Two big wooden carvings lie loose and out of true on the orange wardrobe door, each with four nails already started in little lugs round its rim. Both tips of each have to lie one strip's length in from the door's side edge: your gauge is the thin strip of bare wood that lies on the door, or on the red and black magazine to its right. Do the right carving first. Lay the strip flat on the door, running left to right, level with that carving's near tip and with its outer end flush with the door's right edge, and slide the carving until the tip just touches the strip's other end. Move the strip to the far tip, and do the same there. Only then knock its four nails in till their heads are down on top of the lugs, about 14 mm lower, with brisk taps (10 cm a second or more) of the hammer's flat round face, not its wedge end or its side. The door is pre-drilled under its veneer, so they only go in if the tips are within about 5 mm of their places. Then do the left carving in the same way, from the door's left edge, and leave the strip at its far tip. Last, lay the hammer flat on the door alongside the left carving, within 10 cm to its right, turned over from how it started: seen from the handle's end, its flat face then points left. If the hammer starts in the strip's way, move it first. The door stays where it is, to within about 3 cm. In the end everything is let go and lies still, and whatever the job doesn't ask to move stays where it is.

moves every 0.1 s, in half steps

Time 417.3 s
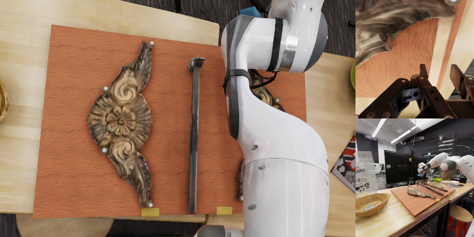C575 R612668322541591499502500600038e553595207

R502502506
R503498503
R503496500
R503496497
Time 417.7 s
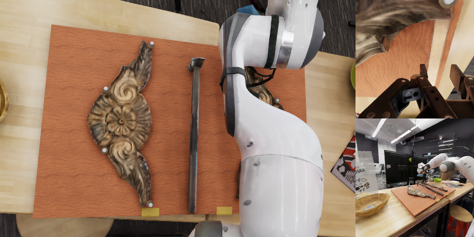C575 R612668323543590498503501600038e553597208

R503498497
hold
hold
R496502498
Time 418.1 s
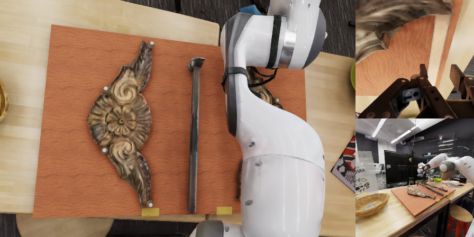C575 R613668323543590498503501600038e554597208

R494502499
R496502498
R496502498
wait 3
R499506498
R499510498
R499516498
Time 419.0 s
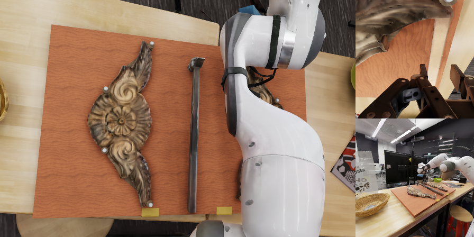C575 R612668323542591498503501600038e554597208

R500522500
R500524503
R501526504
R502526506
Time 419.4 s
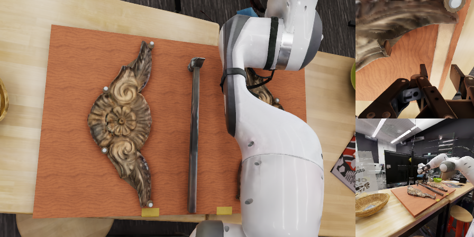C575 R611671322542591497503502600038e554597209

R503524507
R505522509
R503518510
R503518510
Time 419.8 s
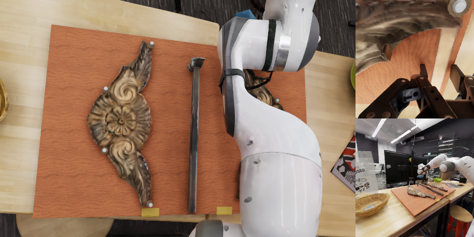C575 R611673322542591496502503600038e554597209

R504516512
R504518512
R506518511
R505518509
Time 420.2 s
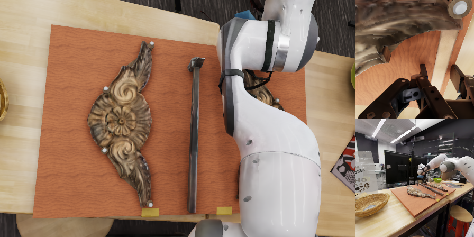C575 R611673322542591497502503600038e554597209

R505516509
R505516509
R505516509
R505516509
R505516509
R502516506
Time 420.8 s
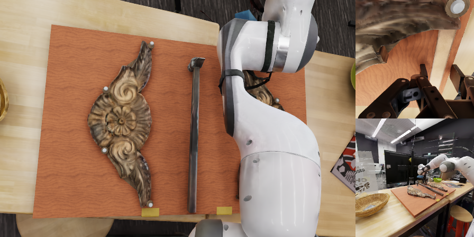C575 R612673323542591498502502600038e554597209

R501516504
R500500500500500500500
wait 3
R500502500500500500461
R500504500500500500461
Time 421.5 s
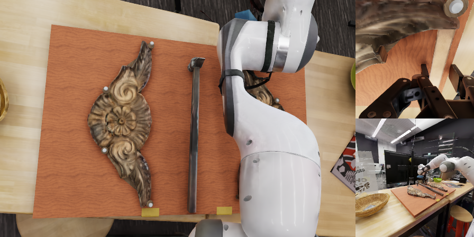C575 R612673323542591498502501600036e554597209

R500506497500500500464
R501506494498500501474
R501506494497502500483
R501506494497502500483
R501500494498502494483
R501496494497502487490
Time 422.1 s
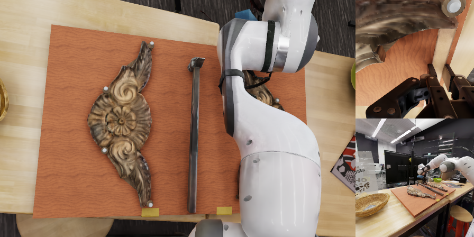C575 R612673324542591499501501600017e554597209

R513496494497502487490
R526496494498500488490
R536476494498500491490
R545458495499500493490
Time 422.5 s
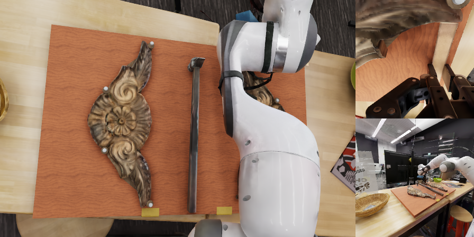C575 R614673323545589498502501600017e553597209

R513422484
R479390471
R445386457
R425398442
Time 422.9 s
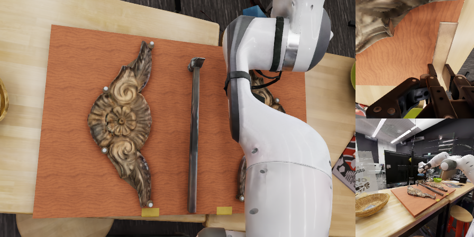C575 R613662321547588499502500600017e553593205

R424424435
R422452426497502500490
R423472421
R421480418
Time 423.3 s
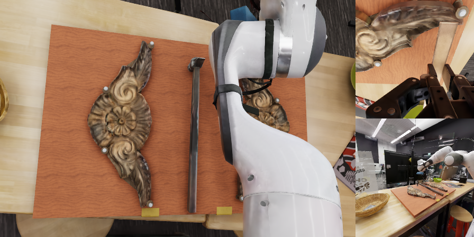C575 R601656314546589499501501600017e548584198

R440482433
R440482433
R439482431
R431482427501502502490
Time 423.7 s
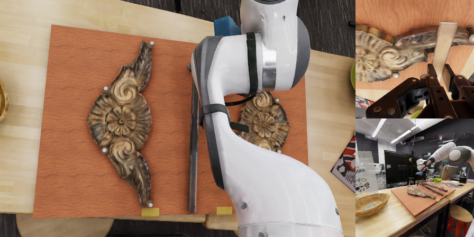C575 R592656307546589497501502600017e546578191

R444482440
R441482437
R440482435
R428484430
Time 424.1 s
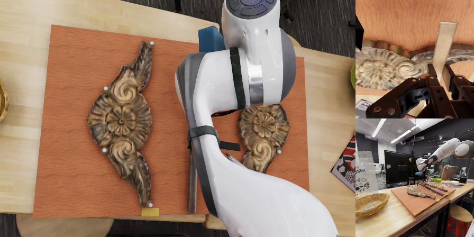C575 R584656301546589497502502600017e545574185

R442482441
R440482438
R440482435
R432482429
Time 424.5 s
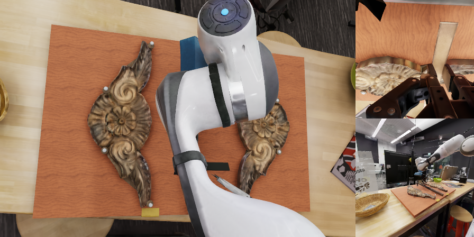C575 R572656293545589498501502600017e545570177

R447480440
R445480439
R443480436
R435482432
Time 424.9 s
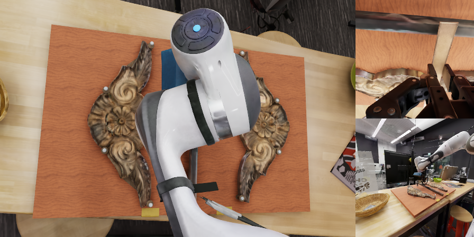C575 R562656286545589498501502600017e545567172

R449482443
R448480442503502500490
R445482439
R437482432
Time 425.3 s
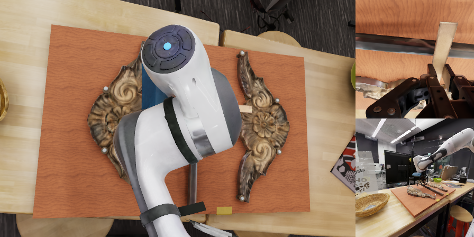C575 R552656279545589498501502600017e546565167

R452482444
R449480443
R448482442
R438482437
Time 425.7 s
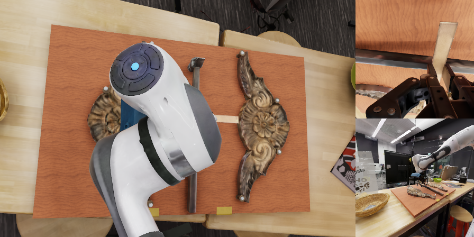C575 R543656272544590498501502600017e546564162

R453482448
R452482447
R449482446503502500490
R440482438
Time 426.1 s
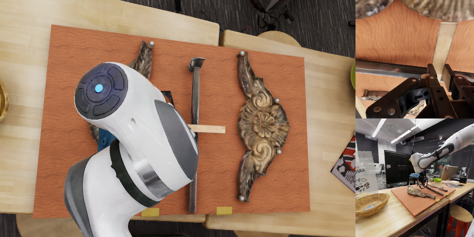C575 R535656266545589498501501600017e547563159

R453484448
R449484446
R445486444
R434486438500504503490
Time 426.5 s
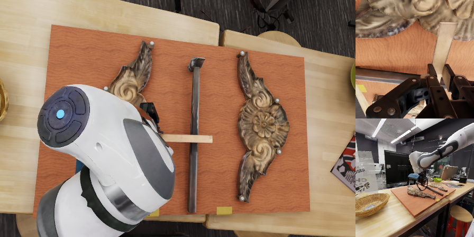C575 R526655260546589500500500600017e547562156

R446486446498506504490
R442486444499506506490
R439488441499506506490
R429488434498506507490
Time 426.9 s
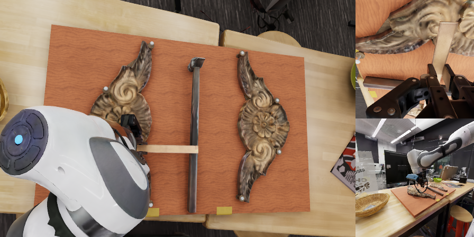C575 R515655253546589500500500600017e546562154

R442488444498506507490
R442486444498506504490
R439488441498506504490
R429488434498506504490
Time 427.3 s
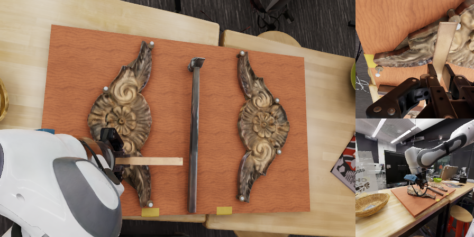C575 R506655246545589501500499600017e545562153

R443488446497504505490
R440486445497504505490
R438486445497506505490
R427484438497506505490
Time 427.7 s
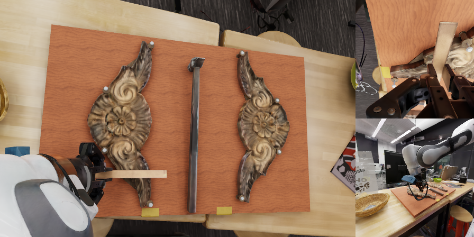C575 R497656238545589501499500600017e544562152

R441482450498506504490
R437482451498506504490
R433484452498506504490
R422486445497506505490
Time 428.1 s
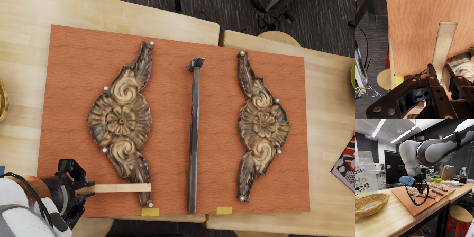C575 R489656232544590502499499600017e543562151

R436486456495506504490
R437498461495506504490
R442510467494508502490
R442516467496508501490
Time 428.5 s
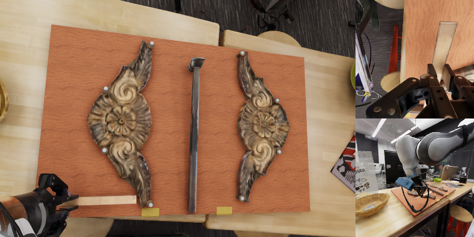C575 R480657225543590502499498600017e541562151

R451512475496506501490
R456514481497506503490
R463514486497506505490
R466514489497506505490
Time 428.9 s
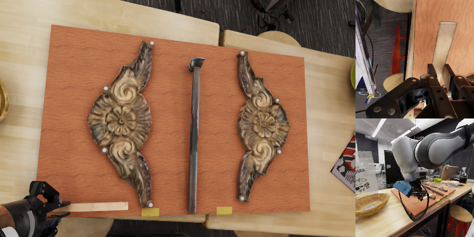C575 R476660221545590501500499600017e538563152

R467514491497506505490
R468512492497506505490
R469512494498506507490
R468512495498504507490
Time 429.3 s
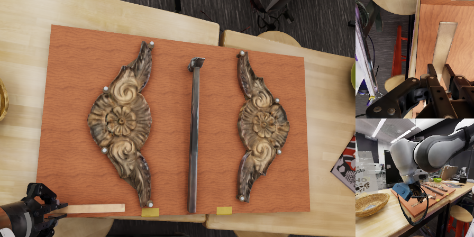C575 R475663220545589501500499600017e537563153

R469512494498504507490
R472508494498504507490
R475504495498506507490
R479500496498506507490
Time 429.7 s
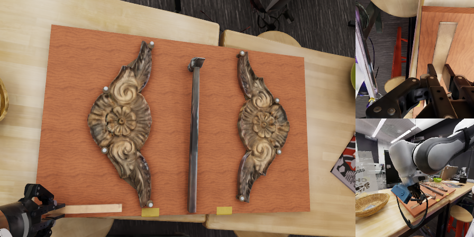C575 R473664220545590501500499600017e536564154

R480498498498506507490
R480498498498504507490
R480498498498504507490
R484496500498504504490
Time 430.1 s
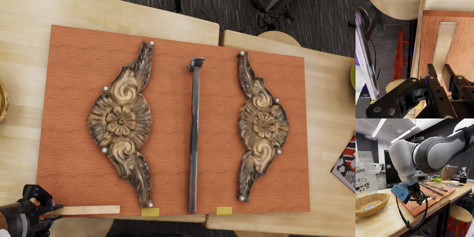C575 R472664219543590500501500600017e536564154

R488496502
R493496503
hold
hold
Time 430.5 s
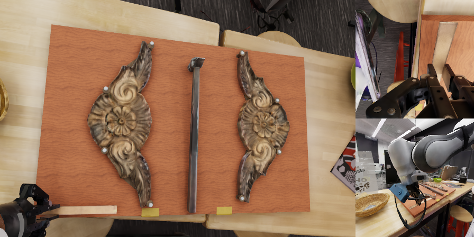C575 R471664220542591499502500600017e535564154

hold
R503500497
R505498496
R505498496
R506498498
R506498498
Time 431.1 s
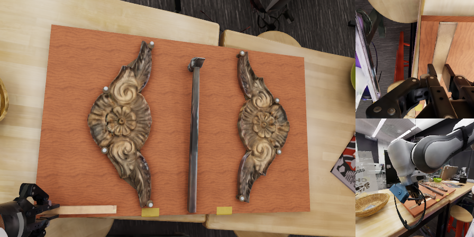C575 R471664220542591499502500600017e535564155

R504498499
R503498500
R502498499
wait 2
R514512501
R524524504
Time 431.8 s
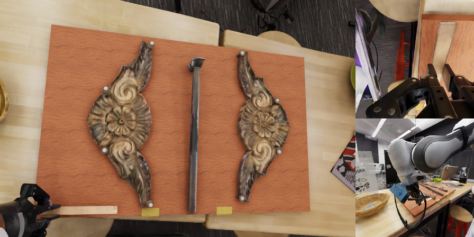C575 R471664219543590499502501600017e535564155

R532534505
R535538505
R525532505
R518530506504496505490
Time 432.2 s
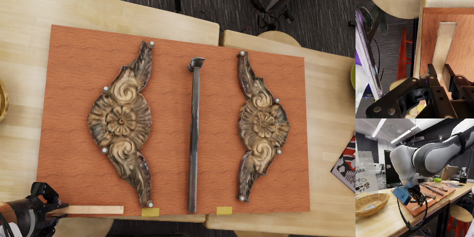C575 R475668219544590497504502600017e535564155

R511528507505496506490
R509528508505496506490
R509522508504496505490
R509522508504496505490
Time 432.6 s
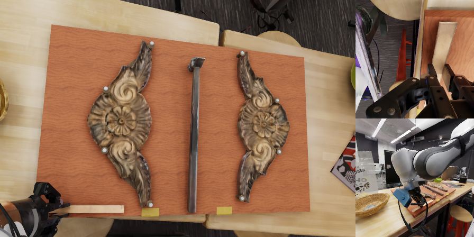C575 R475671219543590497503502600017e535564155

R508522509504496505490
R508524509505496503490
R508526509505498503490
R506522511505498503490
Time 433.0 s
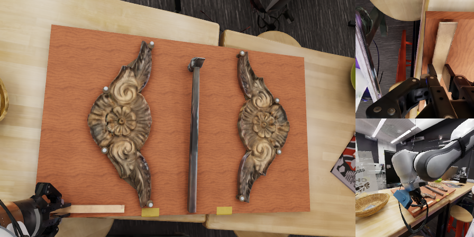C575 R475672219543590497503502600017e535564155

R506518511505498503490
R504514512505496503490
R504514512505496503490
R504514512504496502490
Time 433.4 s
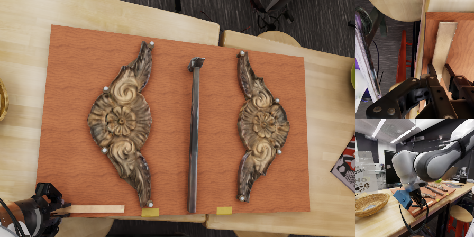C575 R475673219543590497503502600017e535564155

R504514512
R506510511
R505508509
R504508505
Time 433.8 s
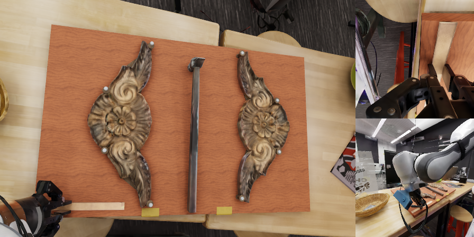C575 R475673220542591498503501600017e535564155

R504508502
R506506501
R506506501
R506506501
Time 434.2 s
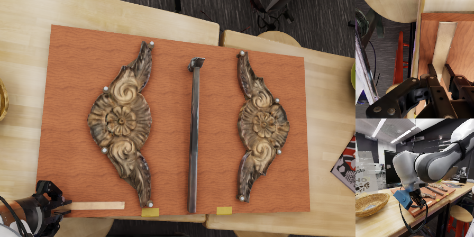C575 R475673220542591499502500600017e535564155

R504506499
R503500500
R500492500
R497492500
R494492499
R496492501
R496492501
R496492501
R496492501
R496492501
R496492501
R496492501
R497494500
R498494501
R500494500
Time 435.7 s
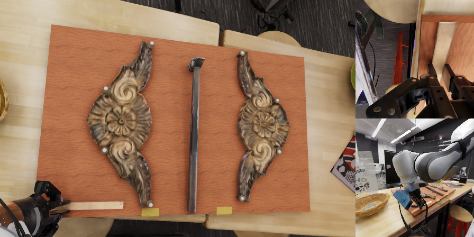C575 R475673220542591500502500600017e535564155

R502496499
hold
R503498497
R503498497
hold
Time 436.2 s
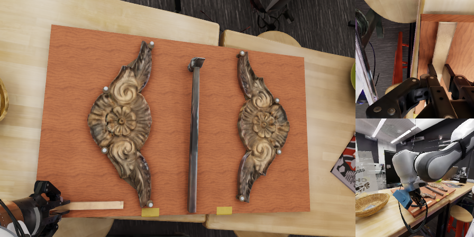C575 R475673220542591500501500600017e535564155

hold
hold
hold
hold
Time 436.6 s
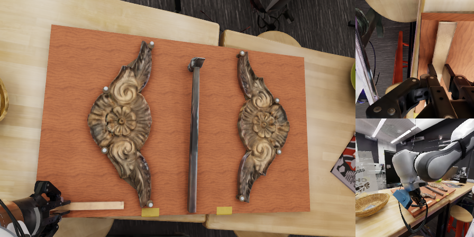C575 R475672220542591499502500600017e535564155

R500502500500502500540
R500500500500502500540
R500500500500502500540
R499500498501500502540
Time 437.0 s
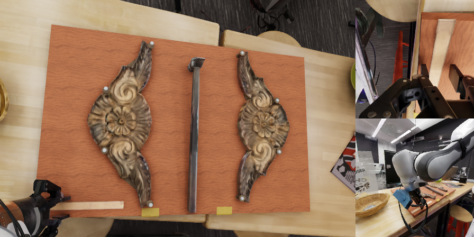C575 R475672220542591499502500600040e536564155

R503470500497494503540
R505438503495488504540
R511428504489474509535
R515432503486464511525
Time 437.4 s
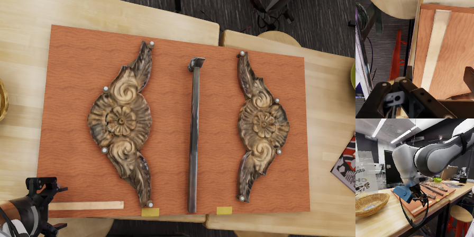C575 R475666222541591500494503600077e537563153

R521448501483456514516
R524462498479454515507
R530476496476452514500
R533484494476452514500
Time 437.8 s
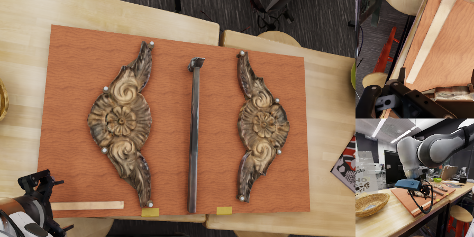C575 R478659224537593501470511595089e542562150

R537494495477452516500
R539498497478452518500
R540504499477452519500
R538508500478450520500
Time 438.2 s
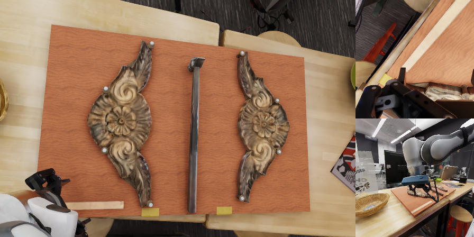C575 R484657226533594499447520583089e546561148

R537510501479450522500
R535512502479450522500
R535510502479452522500
R535510502479452522500
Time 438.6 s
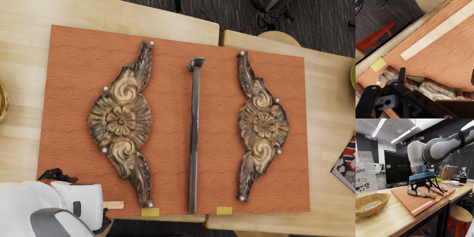C575 R490657228528596495427525564089e550561146

R534510504479452522500
R532510502481450521500
R532510502481450521500
R531510503481450521500
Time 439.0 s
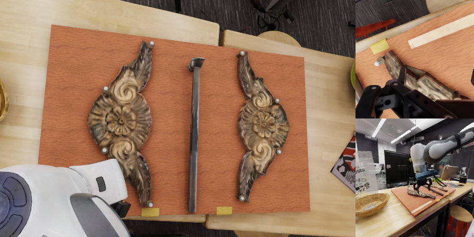C575 R495657230525597491414526543089e552561145

R531510503479452522500
R532510505479452522500
R534510504479452522500
R534508504481452521500
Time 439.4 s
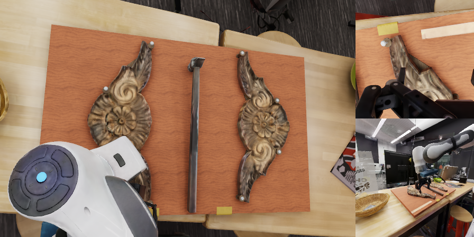C575 R502658233520597486403522514089e554561146

R534506501479452519500
R534506501478452518500
R534504501478452518500
R534502504478452518500
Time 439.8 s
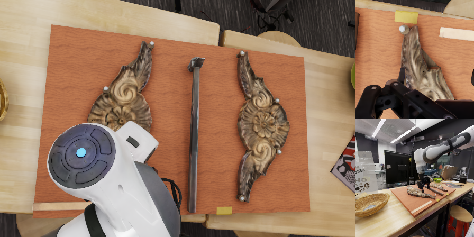C575 R508658234518597481402515487089e555561147

R520502502483466514500
R517500505484470513500
R512502506485472510500
R513504507485472510500
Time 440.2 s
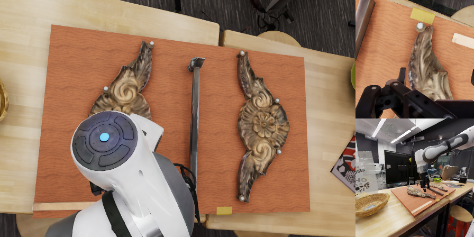C575 R512658234517596478405509469089e556561147

R508504507488480507500
R506504508489484509500
R506504508489482509500
R509504508488480510500
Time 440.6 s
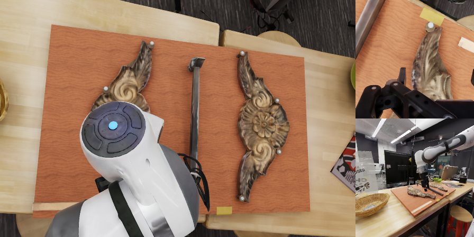C575 R514658235517595475409506458089e555561149

R509504508486480509500
R506504508489486509500
R499504506492492506500
R495504504495496504500
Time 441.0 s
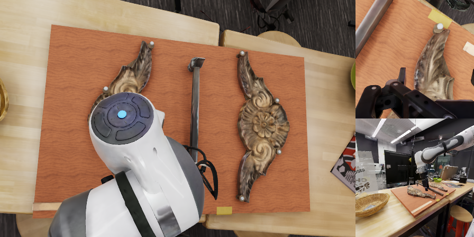C575 R516658236517595473413502451089e554561150

R494502502
R493502501
R493502501
R493504501
